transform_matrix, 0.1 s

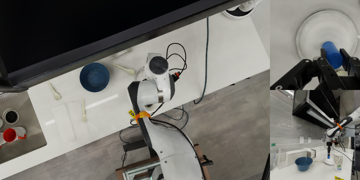R 627 -84 97, 0 0 -100, -45 89 0, 30. Camera 547 25 1013, 4 -1 -100, -28 -96 0
matrix: -0.892 -0.453 -0.001 0.627 -0.453 0.892 0.003 -0.084 0.000 0.004 -1.000 0.097; gripper: 0.030

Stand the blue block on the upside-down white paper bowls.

matrix: -0.892 -0.453 -0.001 0.627 -0.453 0.892 0.003 -0.084 -0.001 0.003 -1.000 0.097; gripper: 0.005
